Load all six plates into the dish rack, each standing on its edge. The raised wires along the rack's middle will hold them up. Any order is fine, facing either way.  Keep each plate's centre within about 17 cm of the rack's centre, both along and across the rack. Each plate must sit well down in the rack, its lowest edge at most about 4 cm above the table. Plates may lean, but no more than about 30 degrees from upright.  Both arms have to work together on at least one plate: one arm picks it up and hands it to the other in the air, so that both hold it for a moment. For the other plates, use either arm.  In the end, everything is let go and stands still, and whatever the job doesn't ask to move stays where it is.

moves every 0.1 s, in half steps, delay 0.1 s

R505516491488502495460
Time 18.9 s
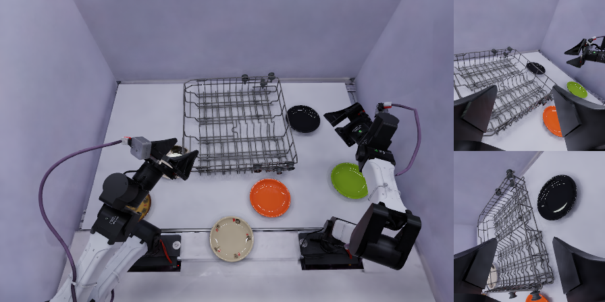C560 R593688388485535593566574483084 L472655345556481580575471440084

R507534481477506488460
R513544468465508480460
R516540463458508472487
R519530458454508463492
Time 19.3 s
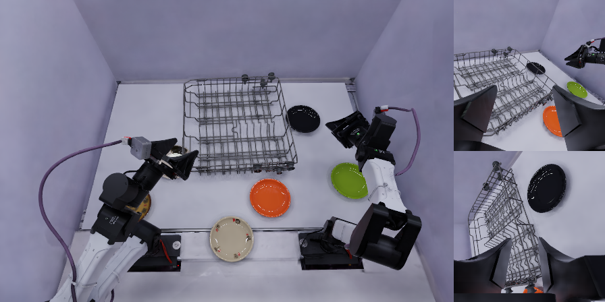C560 R594695384489548587568568471034 L472655345556481580575471440084

R523526452448508457500
R526528444442508452500
R529532439435508450500
R533526433433510449500
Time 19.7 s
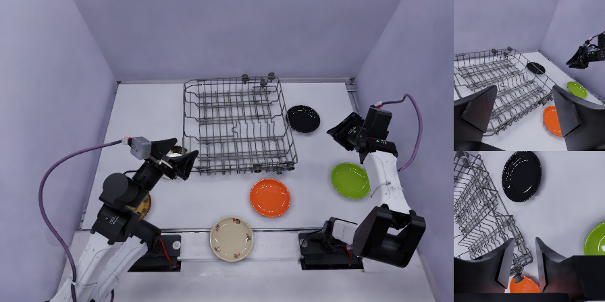C560 R596698378501568573578545456033 L472655345556481580575471440084

R535518429435512447500
R533516430438512448500
R532514432439512449500
R525520443440512451500
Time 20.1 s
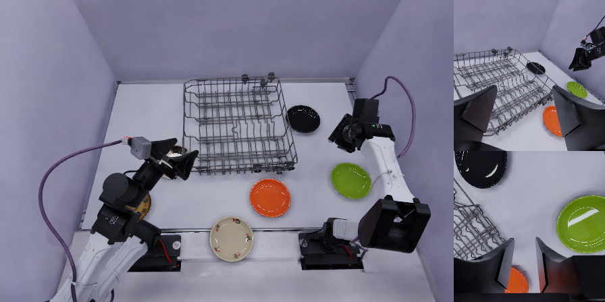C560 R598701371519584551583514446033 L472655345556481580575471440084

R519526451439512452500
R511534460440512451500
R507536468442514449500
R504542473448510447500
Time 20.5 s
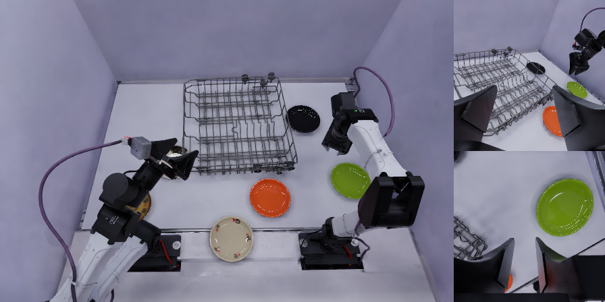C560 R596708367537590524582481446033 L472655345556481580575471440084

R503542479449508446500
R509542479455506449500
R516542482459504454500
R530536477465508464500
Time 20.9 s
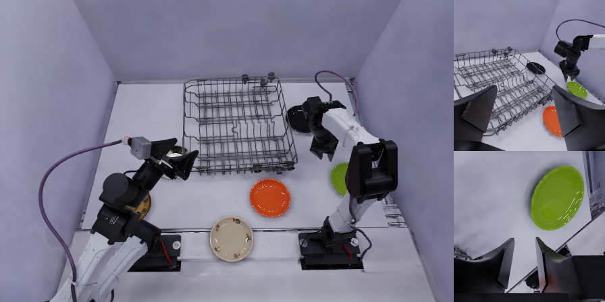C560 R594719365554584502576453455033 L472655345556481580575471440084

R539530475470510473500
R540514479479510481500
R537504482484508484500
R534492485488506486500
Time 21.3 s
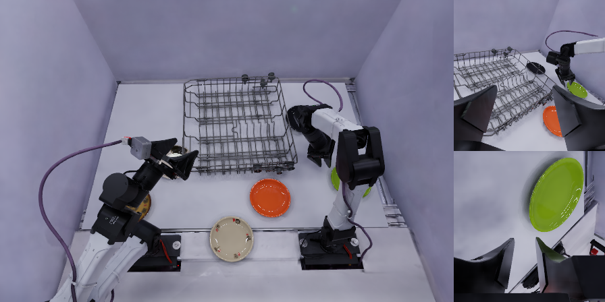C560 R597726363558581490571443459033 L472655345556481580575471440084

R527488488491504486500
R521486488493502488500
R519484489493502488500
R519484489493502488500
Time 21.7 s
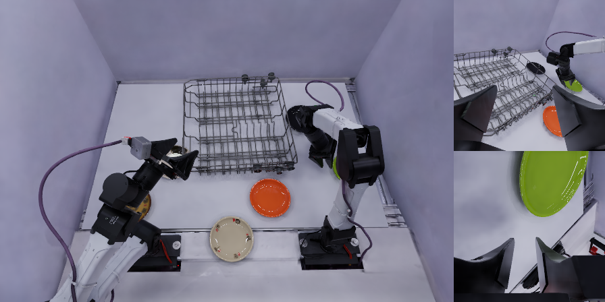C560 R598727362558580489571443458033 L472655345556481580575471440084

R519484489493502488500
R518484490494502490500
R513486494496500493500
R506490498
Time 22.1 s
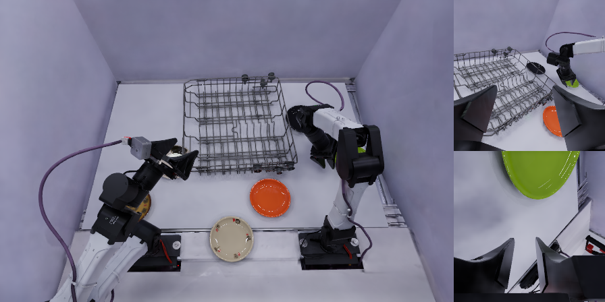C560 R600725361562577486568438460033 L472655345556481580575471440084

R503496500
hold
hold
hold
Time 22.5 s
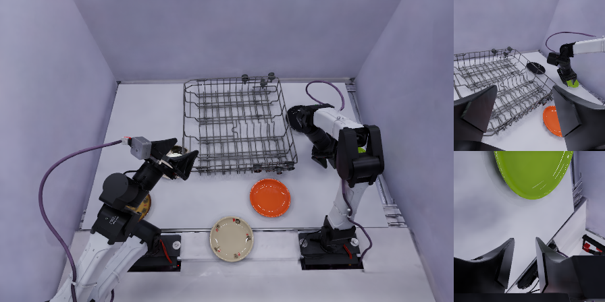C560 R600724361563576486567437460033 L472655345556481580575471440084

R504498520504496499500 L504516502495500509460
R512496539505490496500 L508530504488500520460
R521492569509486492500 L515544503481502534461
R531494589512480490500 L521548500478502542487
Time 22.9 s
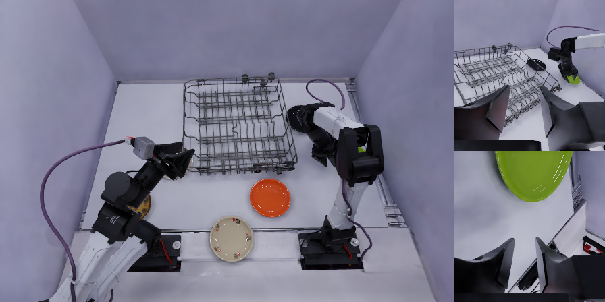C560 R601723365564576488567437460033 L473660345559489580576473441042

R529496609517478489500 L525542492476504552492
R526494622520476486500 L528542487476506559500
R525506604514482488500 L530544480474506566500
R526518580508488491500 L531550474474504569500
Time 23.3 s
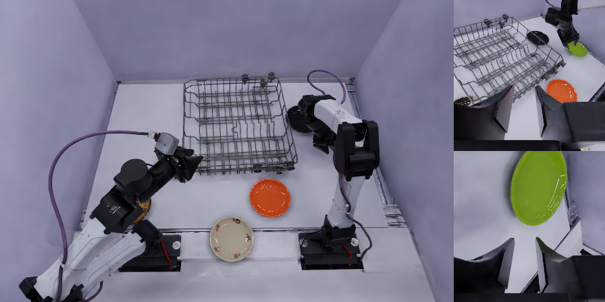C560 R605722380569573500567437460033 L481667343565516574576485437034

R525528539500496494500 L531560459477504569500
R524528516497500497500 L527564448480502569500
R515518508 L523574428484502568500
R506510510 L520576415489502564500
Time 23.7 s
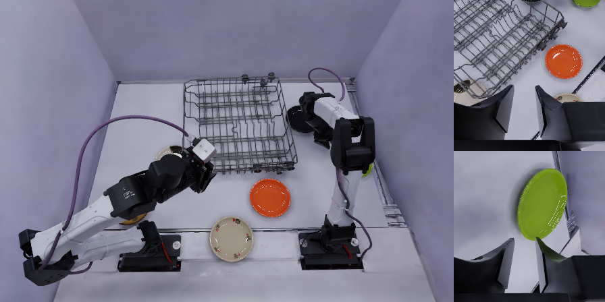C560 R608726383570571498565435461033 L492678333562548562570503428034

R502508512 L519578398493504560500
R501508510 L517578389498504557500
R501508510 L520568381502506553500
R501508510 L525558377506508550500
